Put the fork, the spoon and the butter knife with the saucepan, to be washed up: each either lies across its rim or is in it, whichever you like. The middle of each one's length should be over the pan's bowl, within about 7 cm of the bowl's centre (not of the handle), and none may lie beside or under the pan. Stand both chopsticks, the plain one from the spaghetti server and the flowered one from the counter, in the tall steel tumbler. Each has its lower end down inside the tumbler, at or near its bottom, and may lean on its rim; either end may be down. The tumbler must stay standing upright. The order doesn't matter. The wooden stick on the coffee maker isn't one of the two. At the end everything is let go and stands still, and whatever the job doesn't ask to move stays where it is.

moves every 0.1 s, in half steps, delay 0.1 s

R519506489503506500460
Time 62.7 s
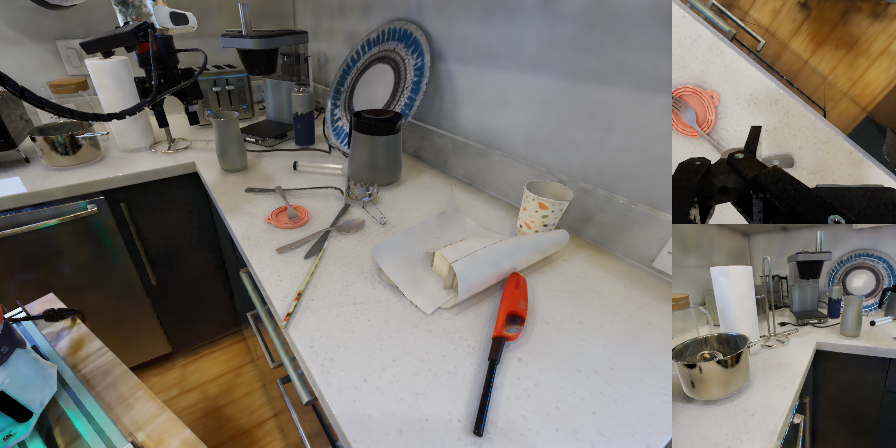C533 R419549421513598485409518538087e365461322

R540514476506512500460
R564520464508518501460
R579526454512522498460
R584526447512524498464
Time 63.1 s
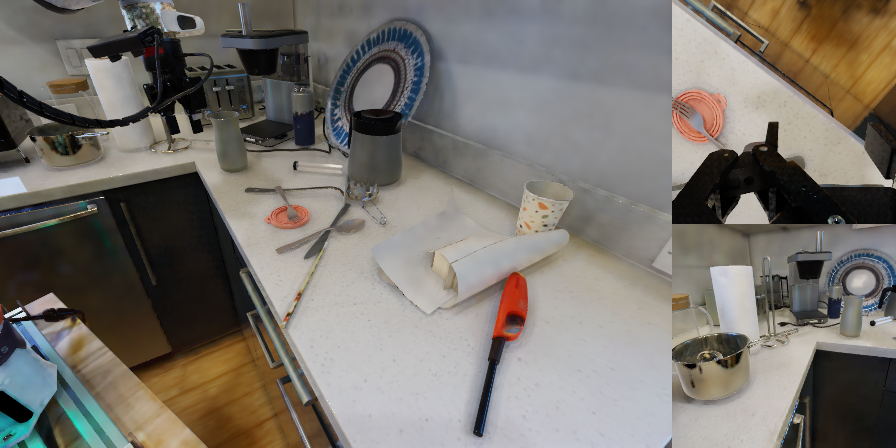C533 R425552418511598487412516544056e365461322

R581524444513524497474
R580522443513526497483
R580522443513526497493
R578520444513526497500
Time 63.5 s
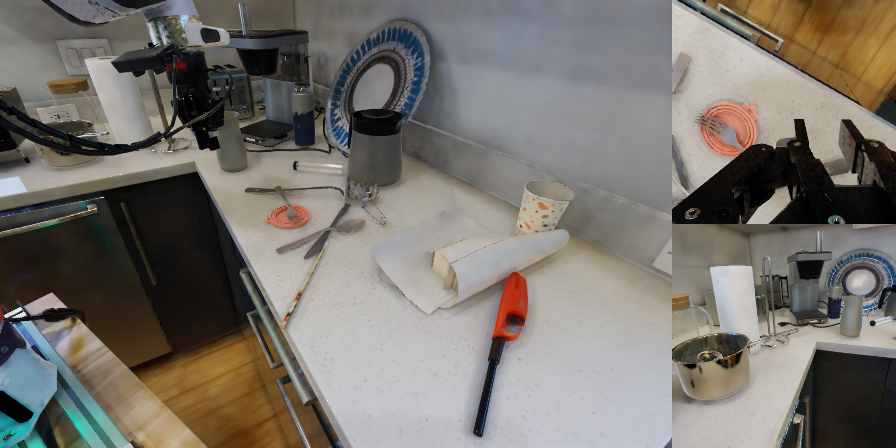C533 R437556412510599490417514554029e366461321

R578522444513526497500
R580522445513526497500
R578522447513524497500
R578524449514526498500
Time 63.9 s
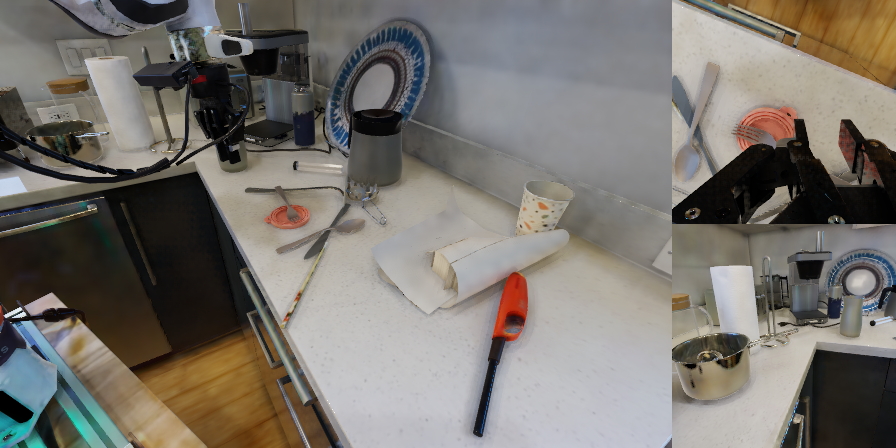C533 R449559405510599494425512565029e367461320

R579526451514526498500
R579528451513526500500
R580530453513524500500
R582530454513524500500
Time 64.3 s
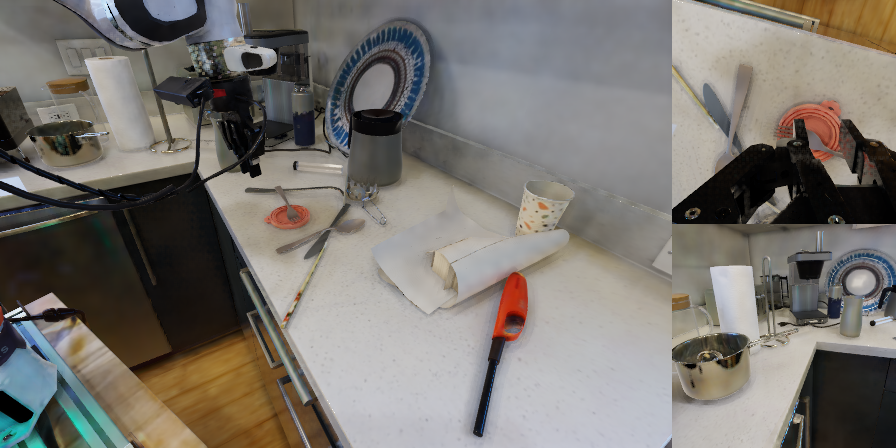C533 R462563396511599499435508575029e370461321

R577528458513522500500
R558522469508516501500
R549518474508514501500
R544512481508512501500
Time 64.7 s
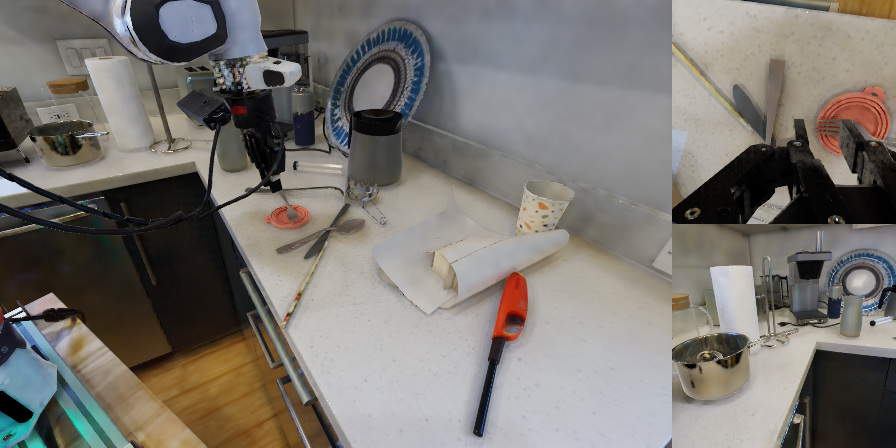C533 R471567391511599502442505582029e373461322

R544510481507510499500
R543508482506508500500
R537506484506506500500
R535504489506506500500
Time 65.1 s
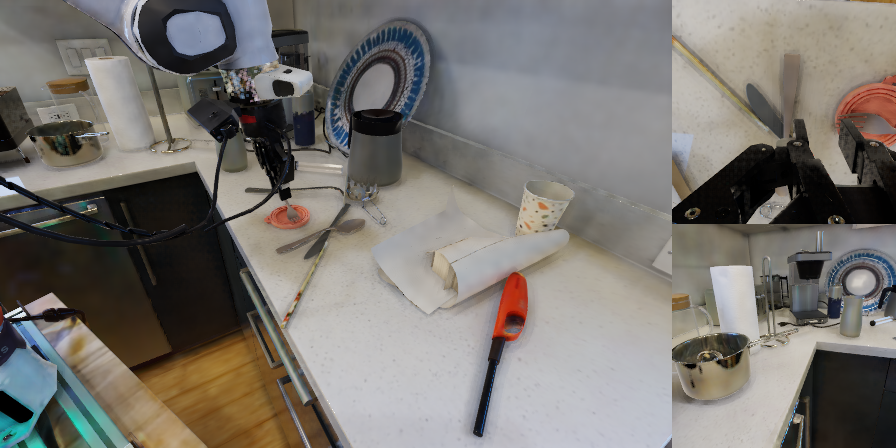C533 R475569388512599504447503585029e375461323

R532502491504504499500
R531502490503504500500
R529502491
R529502491503504500500
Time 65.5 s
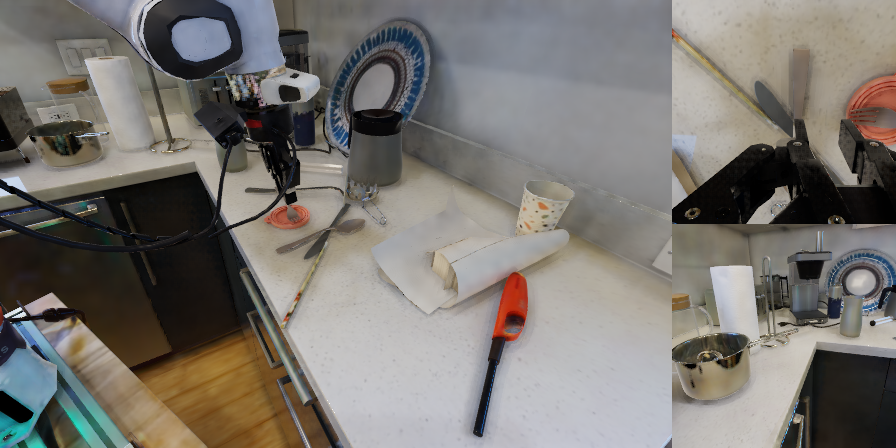C533 R478570386512599505450502586029e376461324

R526500494
R520500496
R517498499
R514498498
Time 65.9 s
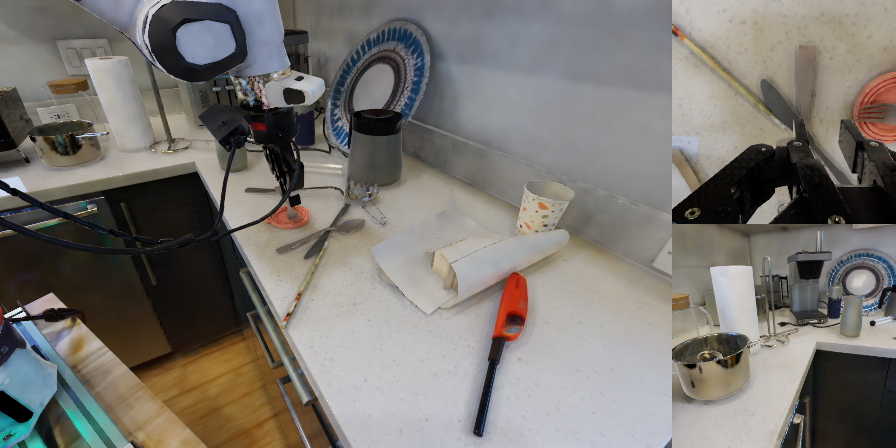C533 R480570385512599505451501587029e377461324

R514496498
R514496498
R513498500
R510498499
R506500500
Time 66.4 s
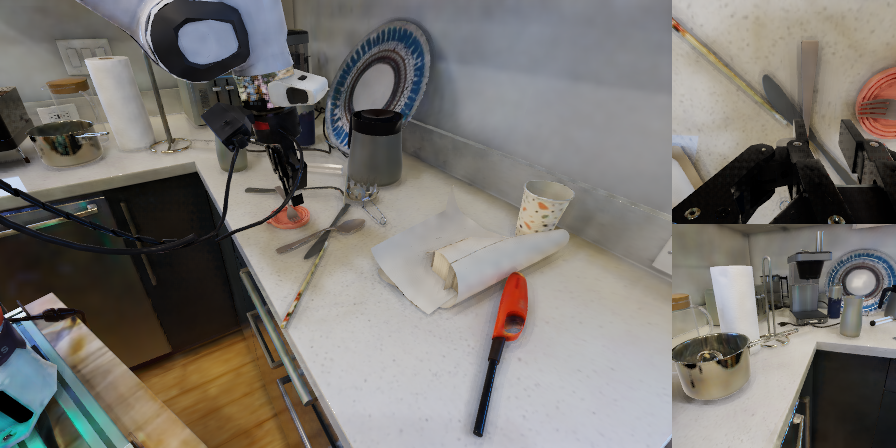C533 R481570385512599506451500587029e377461325

hold
hold
hold
hold
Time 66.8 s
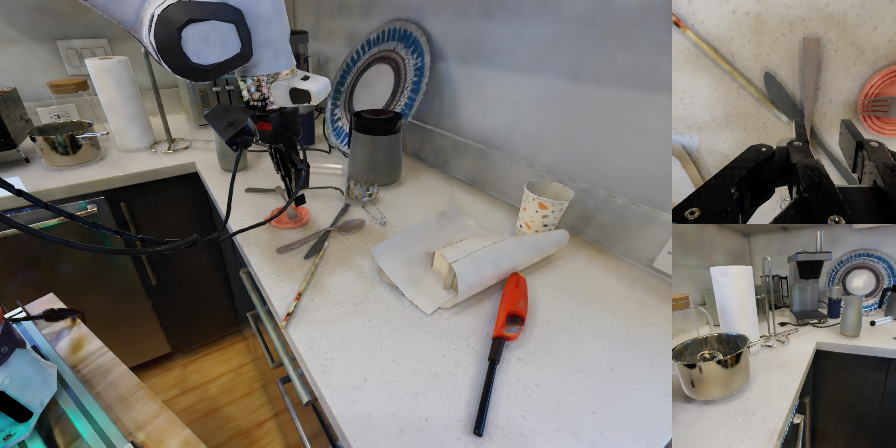C533 R482570385512599506451500587029e378461325

hold
R497522500
R494544500500498500500
R493572498
R492594497500496500500
R490586495
R490576495
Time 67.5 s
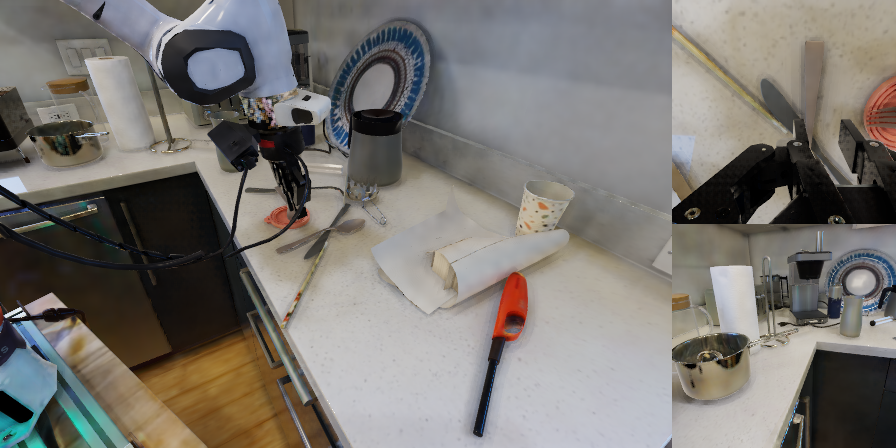C533 R482580385512599506450501586029e382462328

R492562497
R493554498
R492554497
R490550498
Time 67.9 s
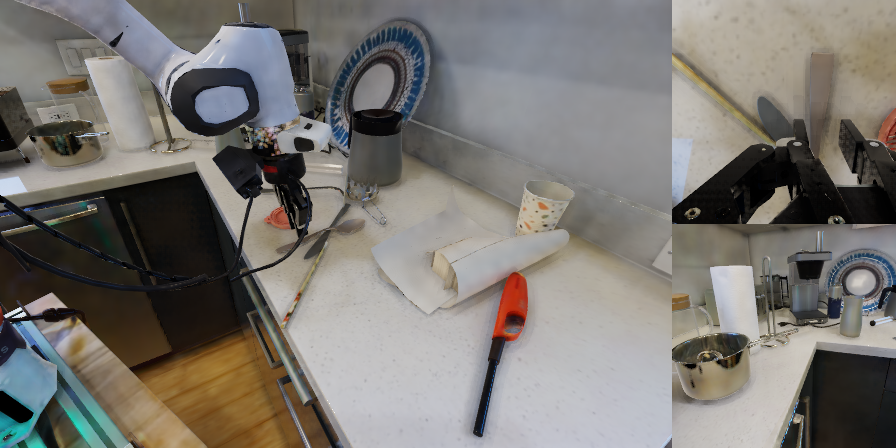C533 R482588385512599506449501586029e386463332

R490546498
R490530498
R492518499
R492508499
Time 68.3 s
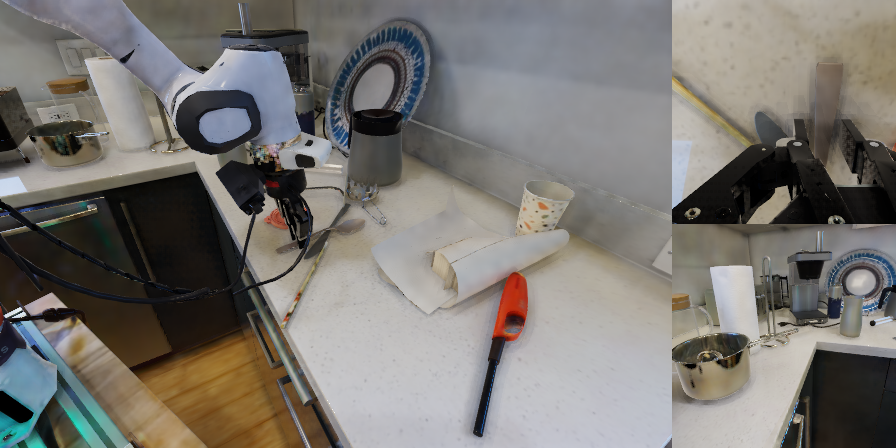C533 R482594385512599506449501586029e389464334

R490502501
R489500499
R489500499
R489500499503500500470
R490500501503500500470
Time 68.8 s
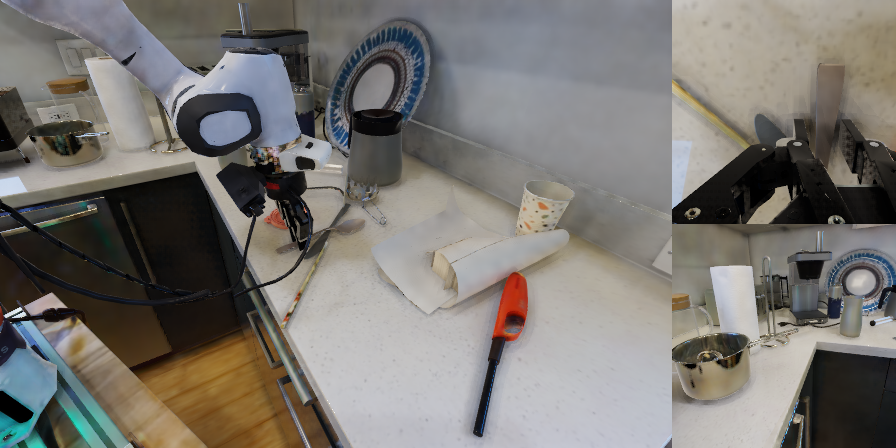C533 R482595385512599506449501586028e389464335

R492498499501500502473
R494496500500498500482
R494496500500500500486
R496496498500500500486
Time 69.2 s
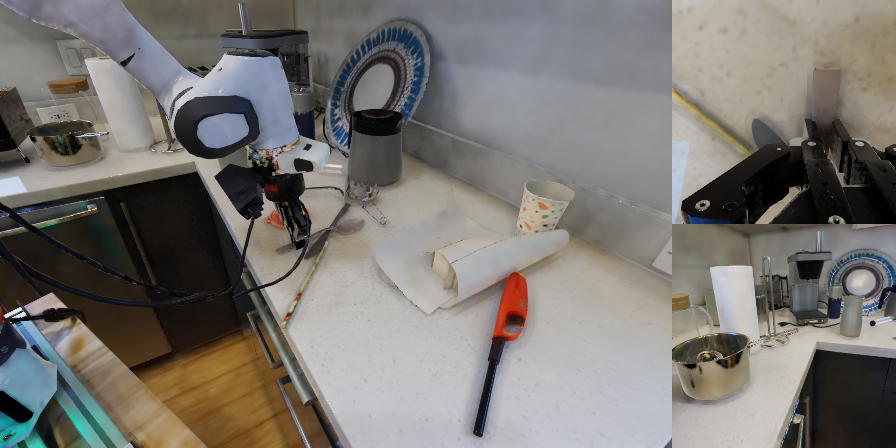C533 R481595385512599507449500586014e389464335

R499496498500500500486
R502496499
hold
hold
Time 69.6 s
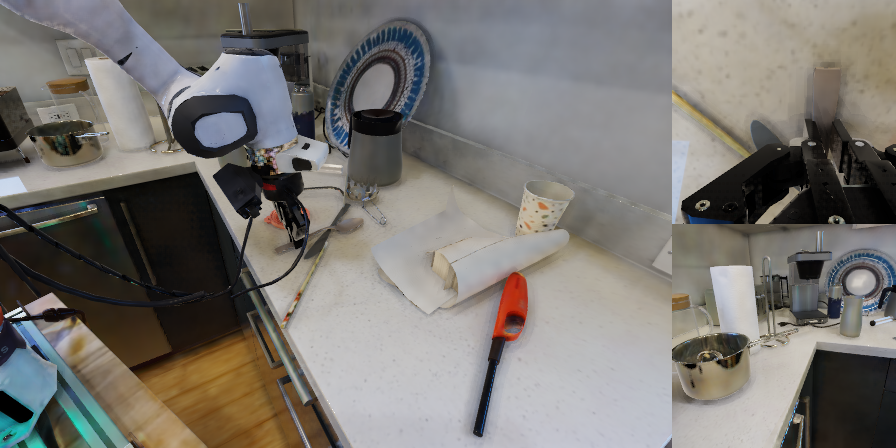C533 R481595385512599507449500586014e388464334

hold
R500478500
R500454500
R500414500
R500380497
R502400496
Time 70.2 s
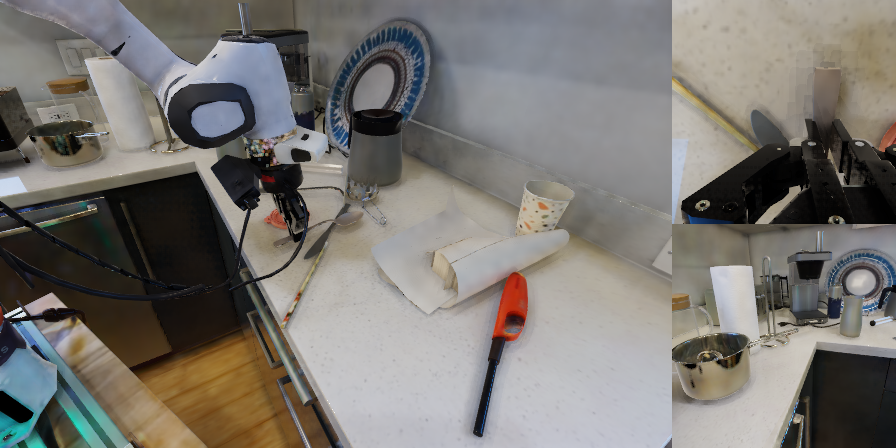C533 R480589386512599508449499586014e385463331

R503432495
R503472492
R505496493493502501490
R506506492493502501490
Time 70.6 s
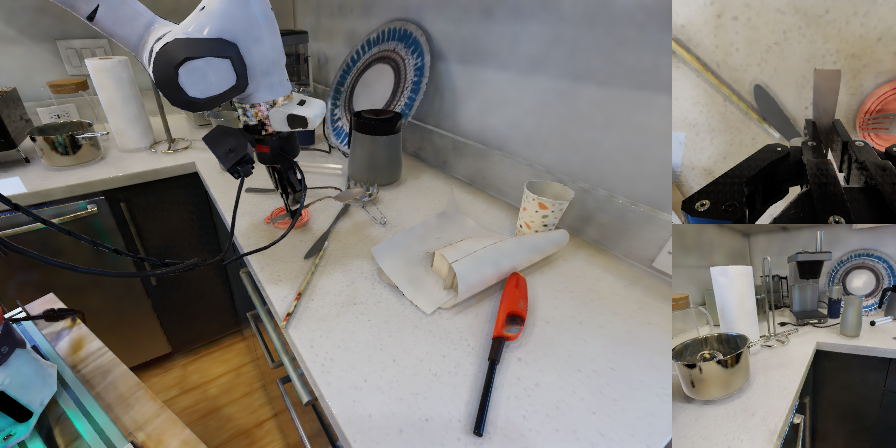C533 R480578386512599510448498585014e380462326

R508506494493502501490
R507504496496504501490
R509502498
R508502501
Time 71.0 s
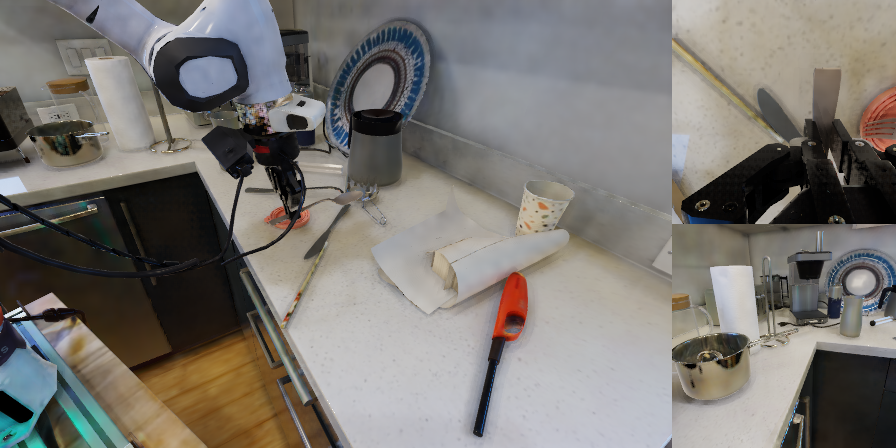C533 R480578385512599508448499586014e380462326

R508500501
R506500500
hold
hold
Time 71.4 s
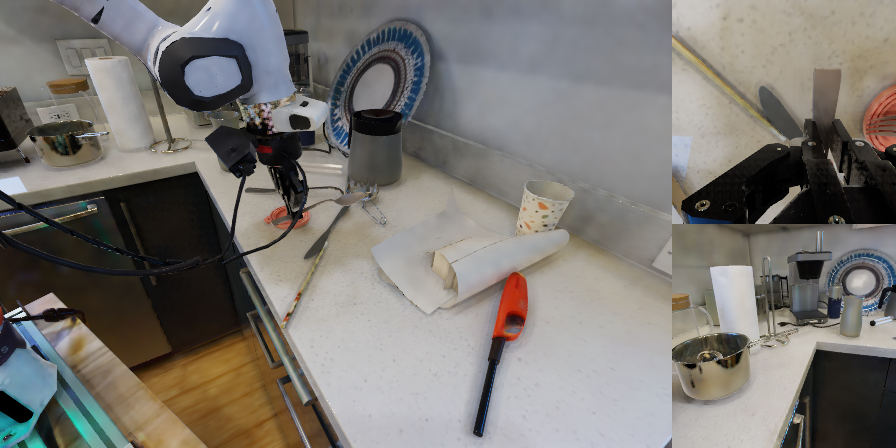C533 R481579385512599507449500586014e381462327

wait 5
R475496511500494500490
R454494520500490500490
R428490533502484499490
R409486538502480499490
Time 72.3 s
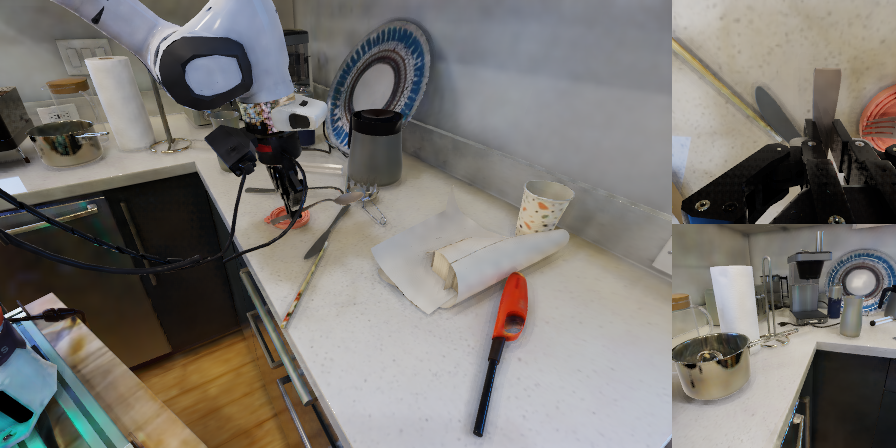C533 R479579387511599507448500585014e380462327

R396484539502478499490
R392482537503478500490
R391482535504478499490
R394482533504478499490
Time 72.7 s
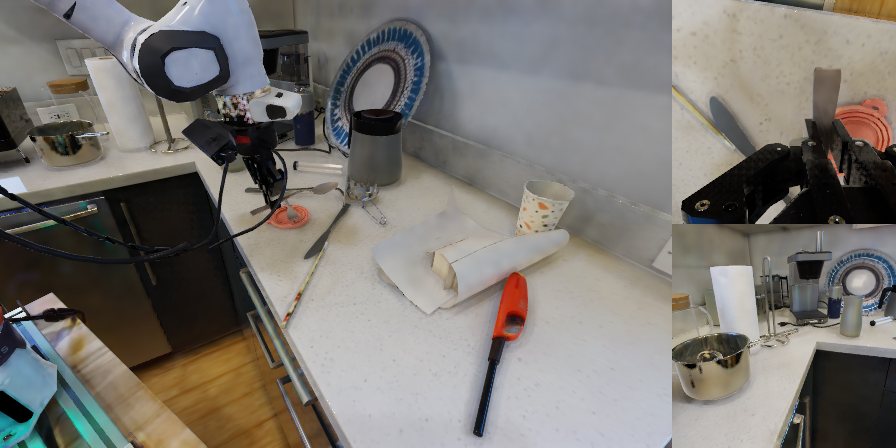C533 R466577394510599508438500578014e374461324

R393484531504478499490
R391484532504478499490
R394484533504478499490
R394484535504478499490
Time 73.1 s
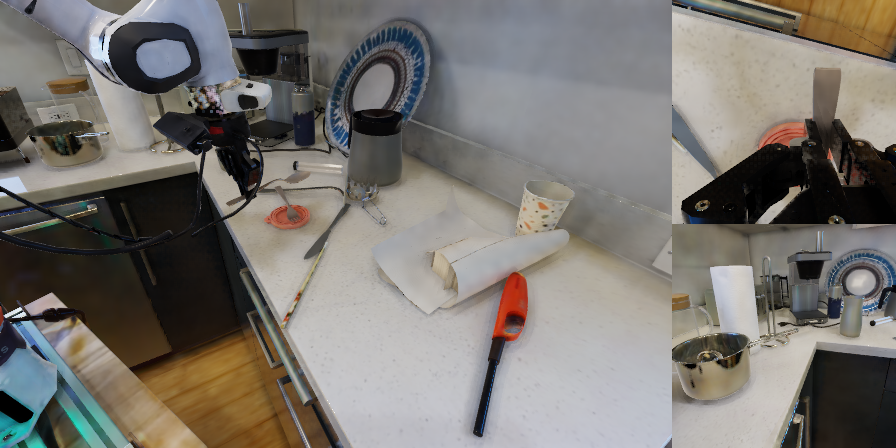C533 R452575400510599509429501571014e368461319

R394484535504480499490
R395486534506480500490
R394486535504480502490
R394486535505480503490
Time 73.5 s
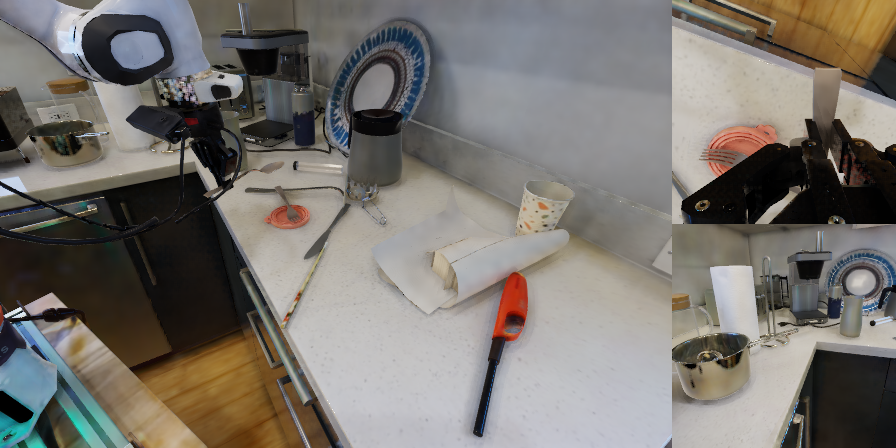C533 R439573406510599510422502562014e364461315

R395486537505482503490
R395486537505482503490
R395486537505482503490
R395486537505482503490
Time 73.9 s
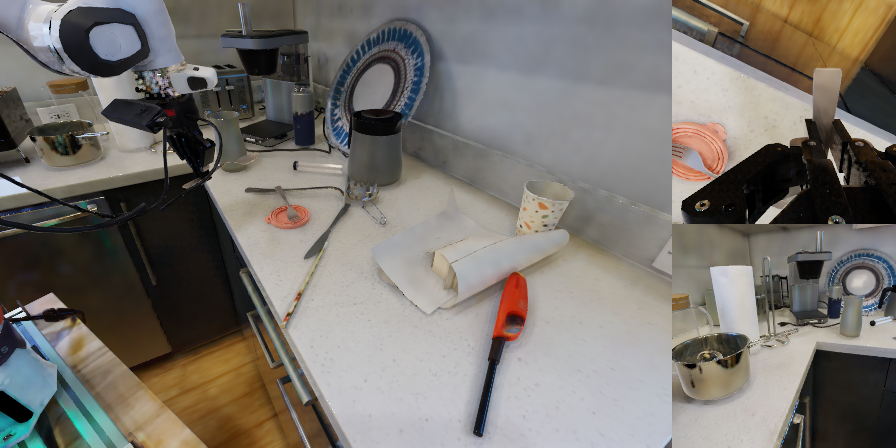C533 R426571413509599511416502554014e361462312

R395486537505482503490
R396486536505480503490
R399486536505480503490
R399486536505480503490
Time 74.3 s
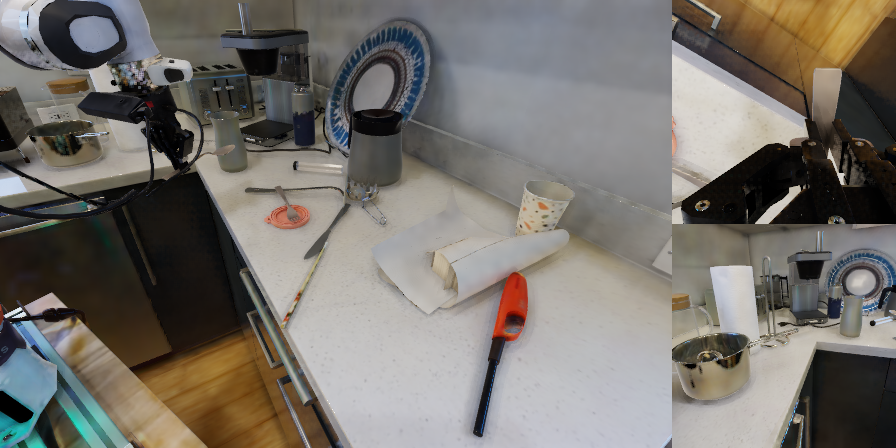C533 R413569419508599512410502544014e360462310

R398486537505482503490
R399486539504482505490
R400484540504482505490
R400482543504480505490
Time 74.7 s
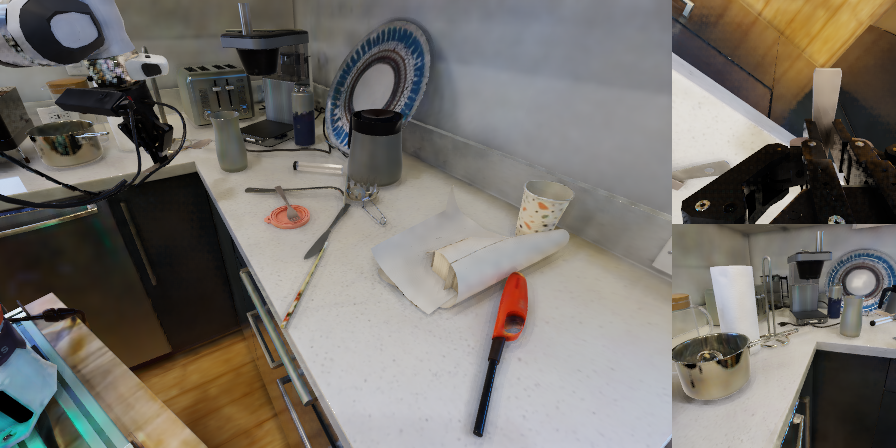C533 R399567425507599513406502535014e359462309

R401482545502480506490
R401482547502480506490
R402484549501482504490
R404488550500482506490
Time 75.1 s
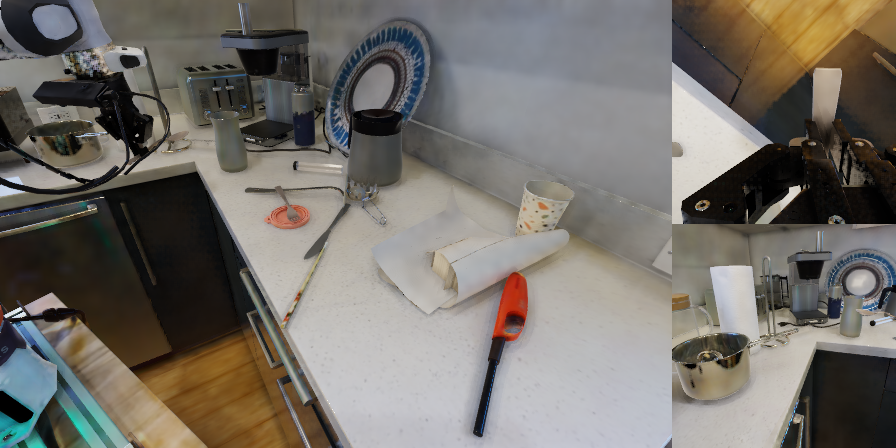C533 R386564430506599515403502524014e359462310

R401490550500482506490
R399492552501480507490
R401492553501480507490
R399492552499480508490
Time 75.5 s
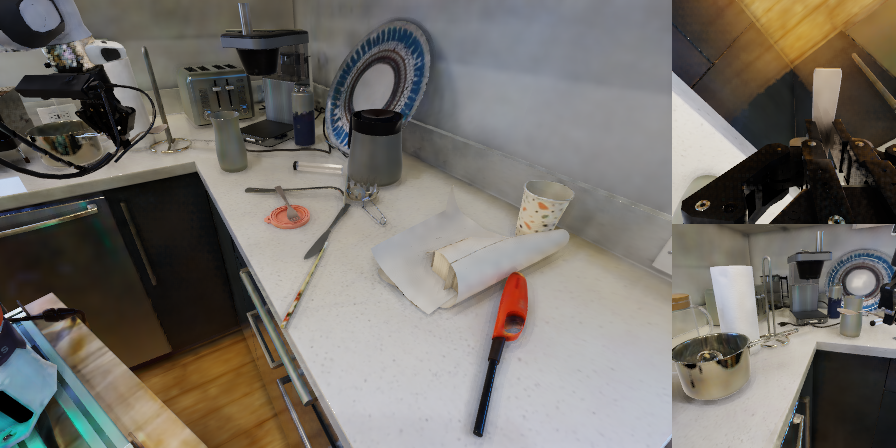C533 R375563436505599516401503516014e360462312

R398492553498480507490
R399492552498482507490
R399494554498480507490
R401494553498480507490
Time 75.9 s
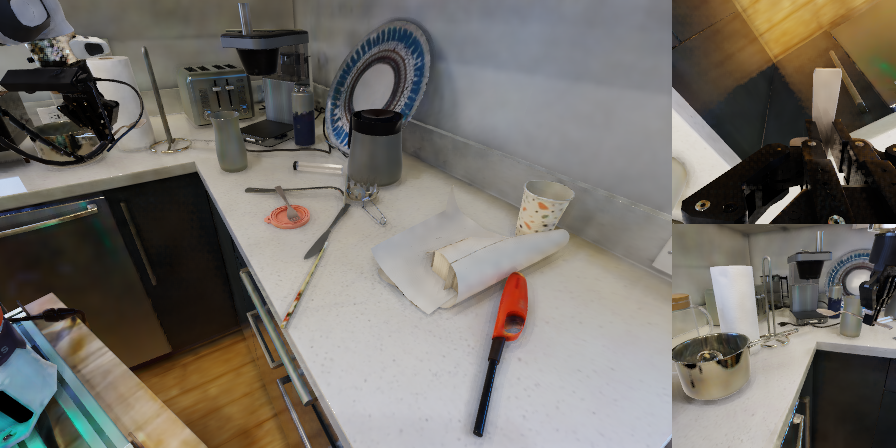C533 R362561442503599516400503505014e360461317

R402494552497480505490
R402496552498480504490
R402496555498480504490
R405496555497480503490
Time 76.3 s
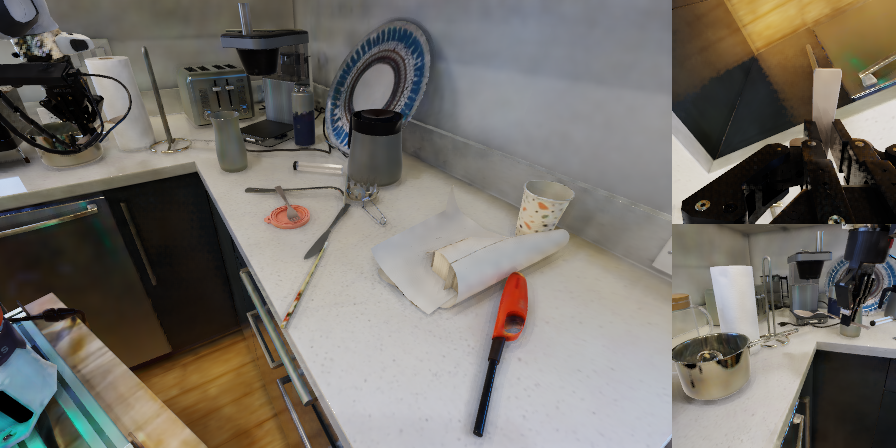C533 R348560449500599516400501495014e361461324

R405498555497480503490
R405498555497480503490
R405500555498480501490
R404500553498478501490
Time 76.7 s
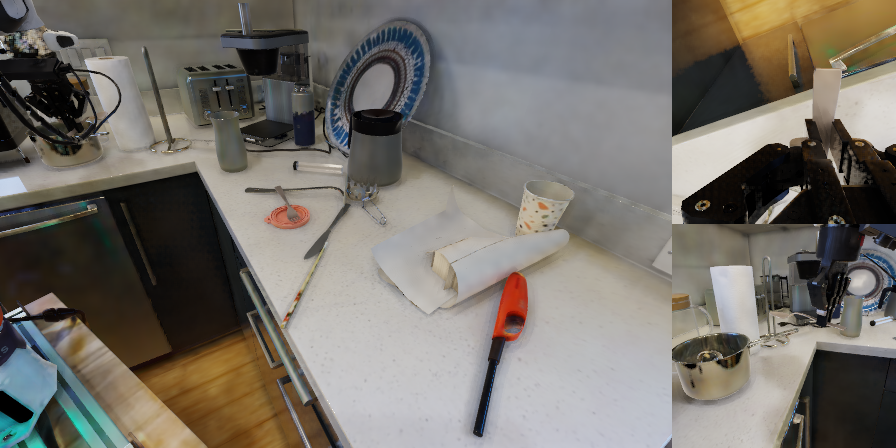C533 R336559455499599516401501484014e362462333

R401500553497478503490
R401500553497480503490
R400500556497480503490
R400502556497480503490
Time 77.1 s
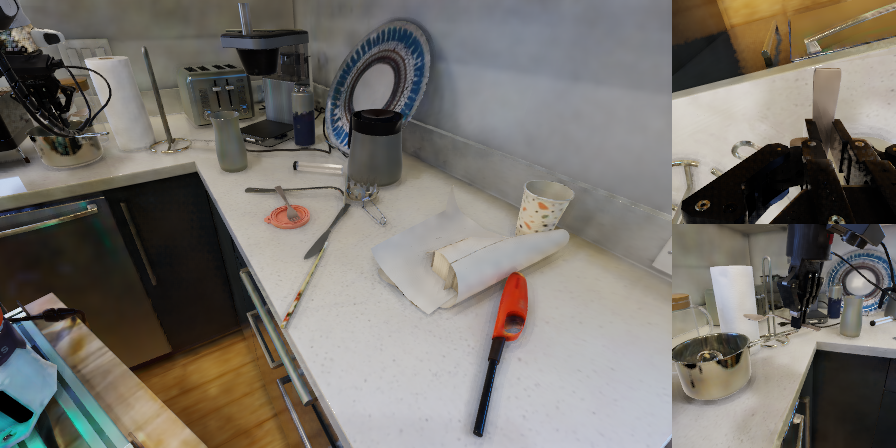C533 R323558462498599515403502474014e363464342

R399504554497480503490
R398506556497478503490
R396506554497478503490
R402506552497480503490
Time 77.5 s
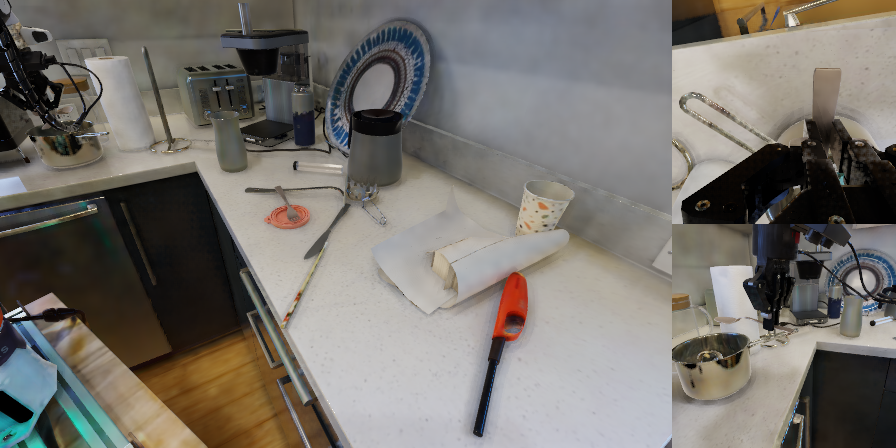C533 R309558469496599514407502463014e362468353

R422506541497486503490
R430506536497488503490
R438504532497488503490
R441504526497488503490
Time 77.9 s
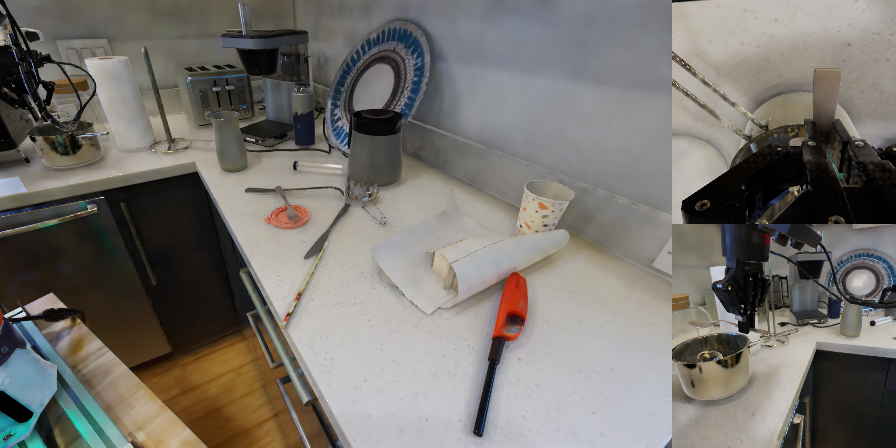C533 R301558474495599513410501457014e361471361

R446504523497490503490
R450504519498490501490
R456504516498490501490
R458504512498492501490
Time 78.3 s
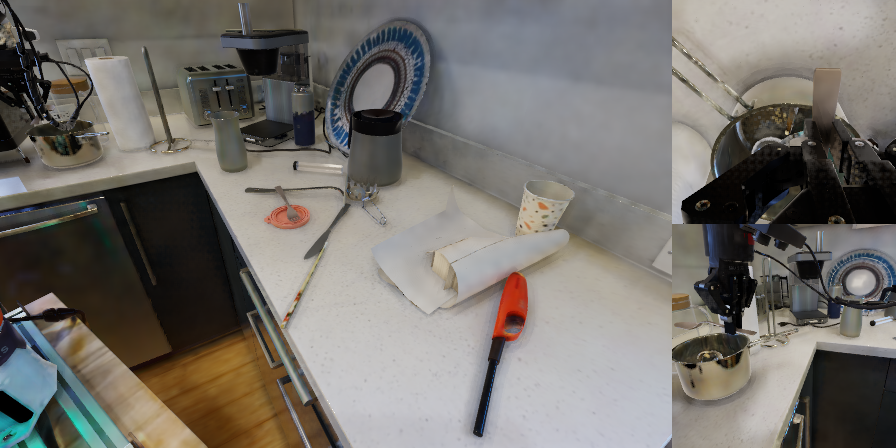C533 R296558477494599513411501454014e360474366

R459506511498492501490
R461506510498492501490
R462506508498492501490
R468506506498492501490
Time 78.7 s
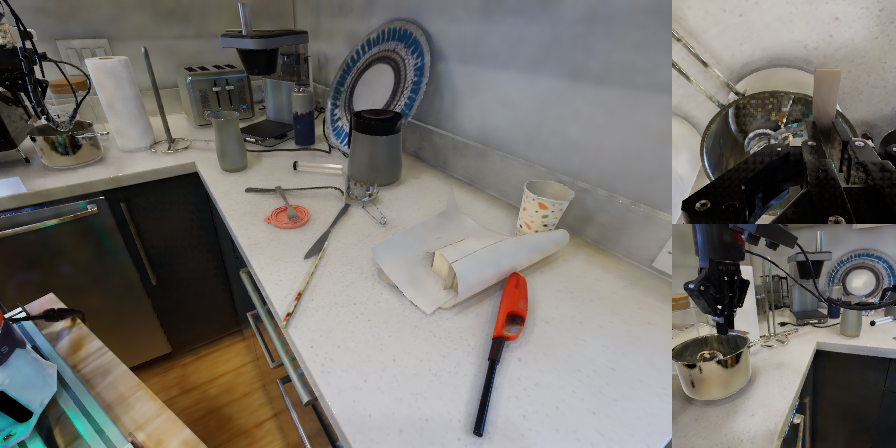C533 R293558479494599512412501452014e359476369

R474506504498494501490
R477504501498494501490
R479504500498494501490
R480504498498494501490
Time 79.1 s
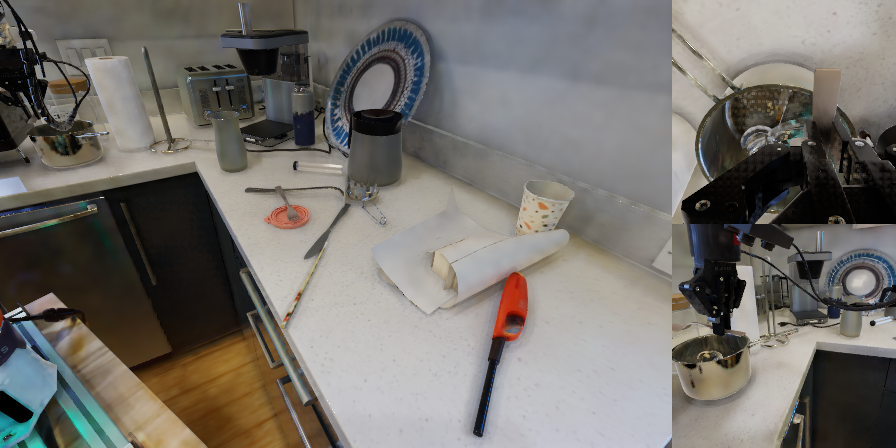C533 R292558479494599512412500452014e359477370

R480506498498494501490
R482506497
R489504499
R496502501
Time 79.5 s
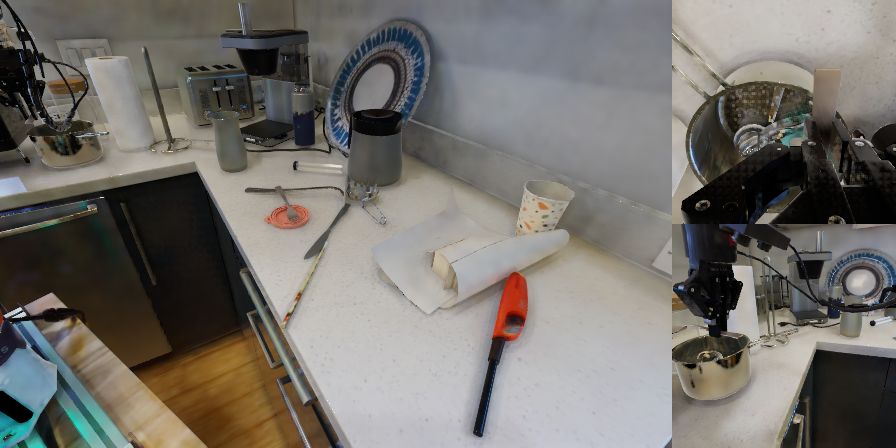C533 R290559479493599511413500451014e358478371

hold
hold
hold
hold
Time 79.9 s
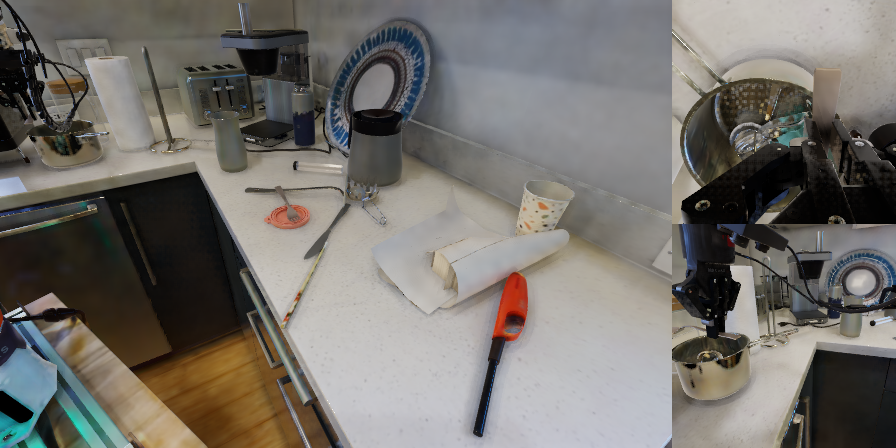C533 R289559479493599511414500450014e358479372

hold
R504516507
R505530515
R504544517
R501550520
R497548518
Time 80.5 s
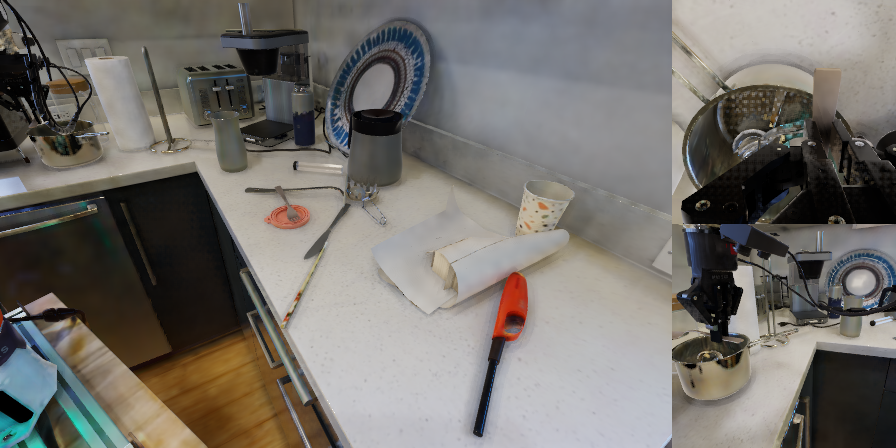C533 R291563480494599509413499450014e358480373

R493542516507500502490
R492528512507500502490
R494516508507500502490
R495508504
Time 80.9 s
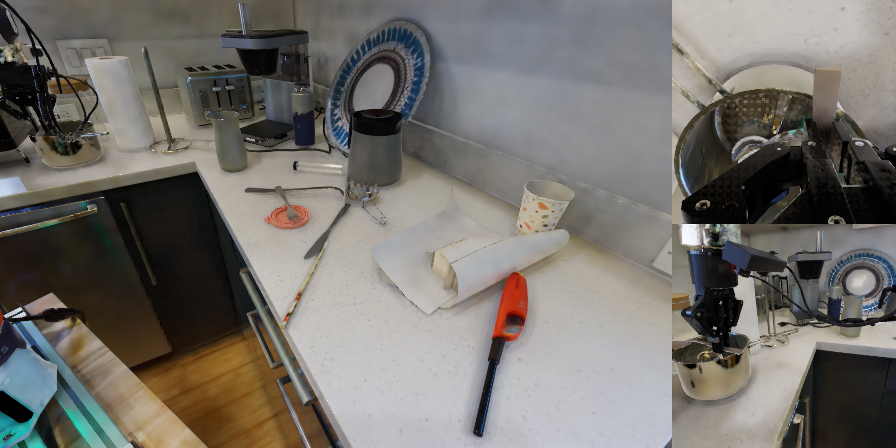C533 R290568482493599510414499450014e358482375

R497506503
R497506503506500500514
R497506503506500500513
R497506500503500500513
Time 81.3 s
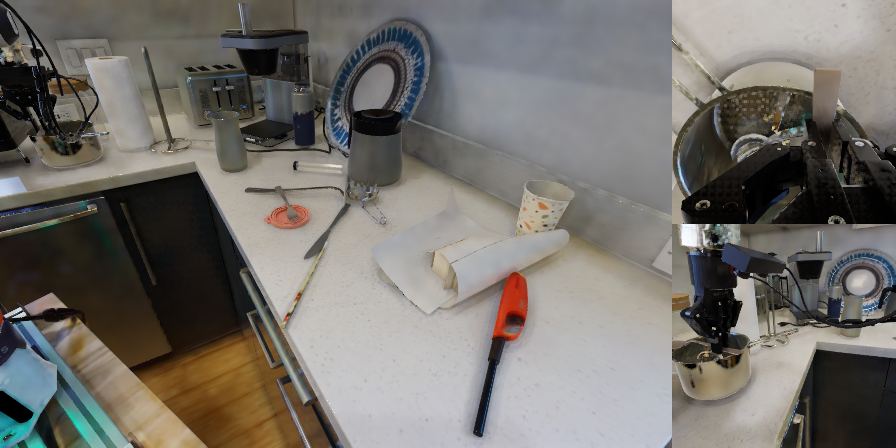C533 R290568483493599511414499449021e358482375

R500504497502502499506
R502502496
R503498497
R503498497
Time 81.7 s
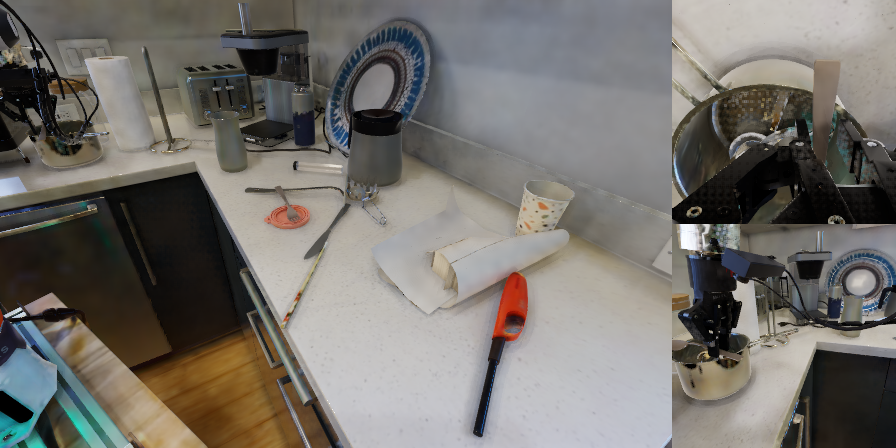C533 R290569483493599511414500449027e358482375

R503496497
R503496497
R502496496
R502496496
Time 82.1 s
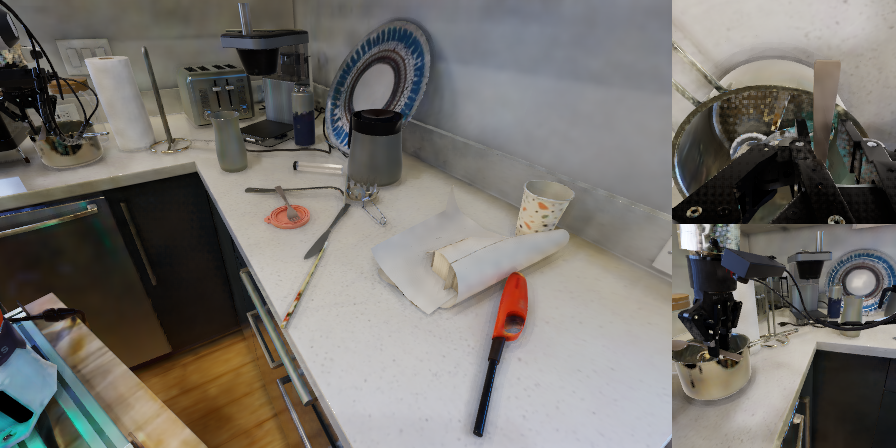C533 R290569483493599512413500450027e358481375

R502474496
R503452497
R524438488500502500500
R544432478497506500500
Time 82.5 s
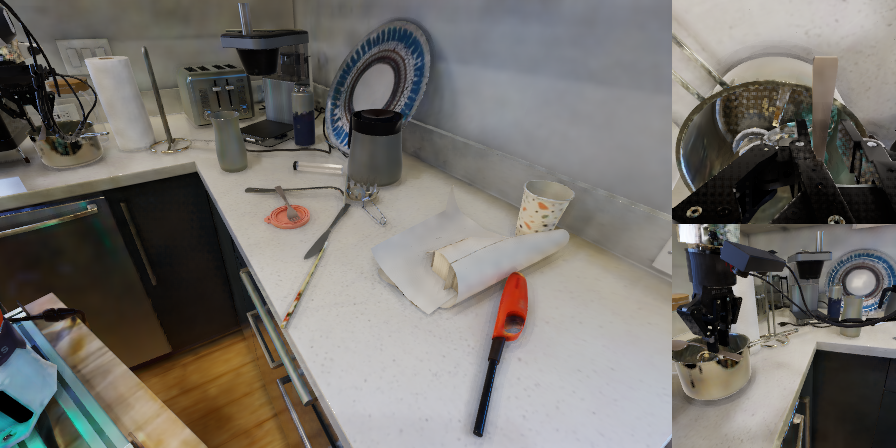C533 R290565483494599514413501450027e358480373

R565444465496510501500
R582462454494510502500
R590478445493510501500
R594488441494508502500
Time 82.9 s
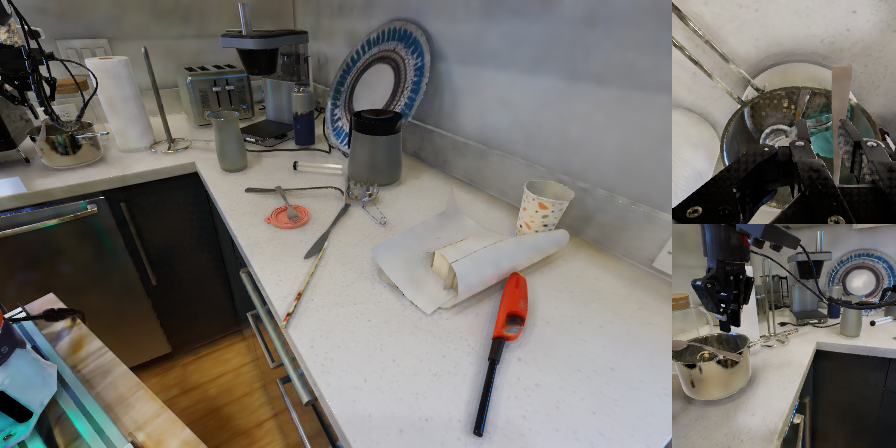C533 R299557481495599515411502455027e360475367

R590492442494506502500
R588494443495506504500
R585494446498506504500
R584496447500506506500
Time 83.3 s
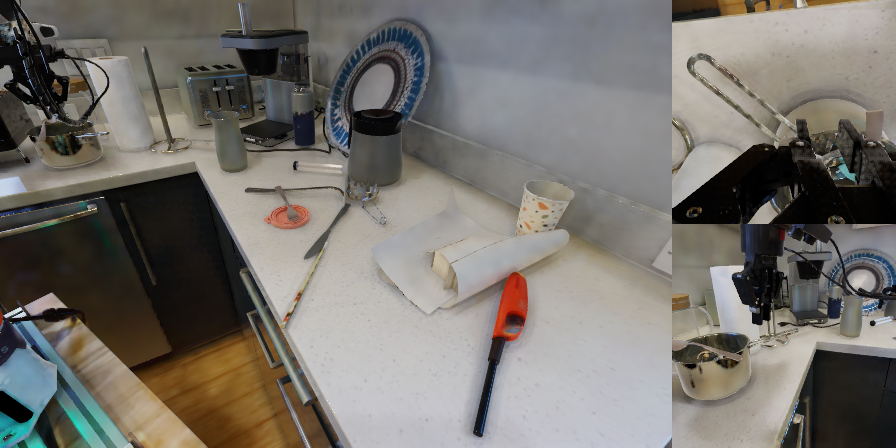C533 R313556474497599513408502462027e363469357

R584498447500506506500
R585498449501504504500
R582498451500504503500
R580500453501504504500
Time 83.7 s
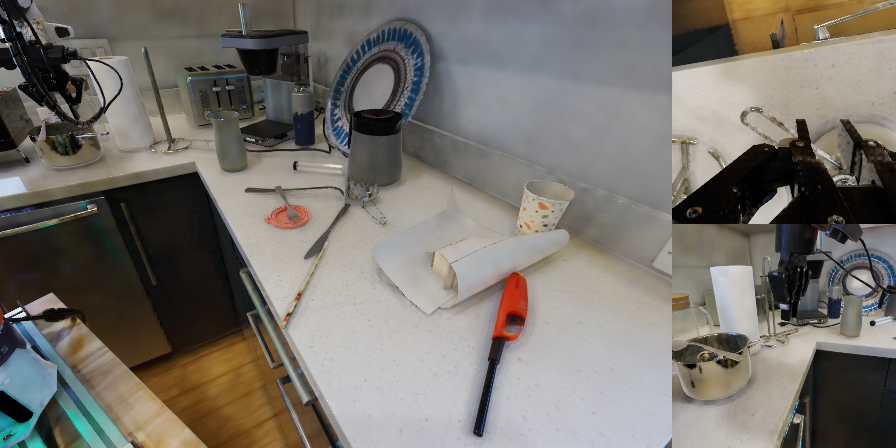C533 R327556468498599513405502468027e364465347

R578500452501504504500
R577500455501504504500
R579500454501504504500
R577502455501504504500
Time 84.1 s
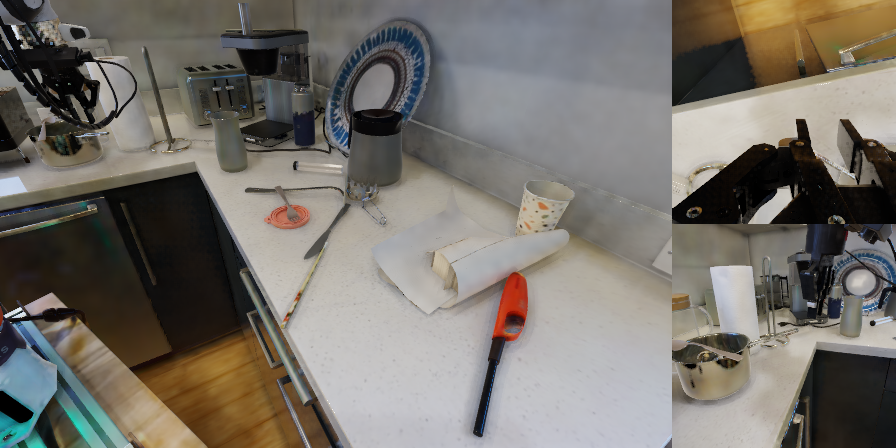C533 R341556461499599513404502473027e364463338

R576502456501504504500
R574502458501504504500
R576502459501504504500
R574502461501504504500
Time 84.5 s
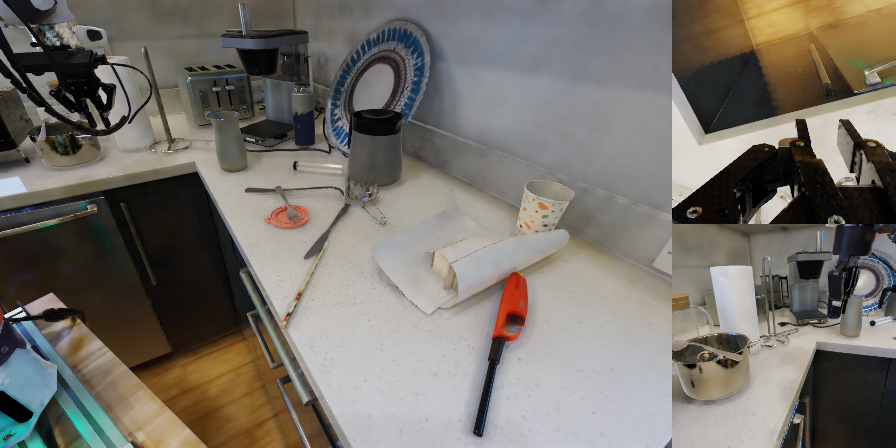C533 R355557455500599512402502479027e364461331

R575504462502504506500
R574504463502504506500
R574504463503502503500
R575504465503502503500
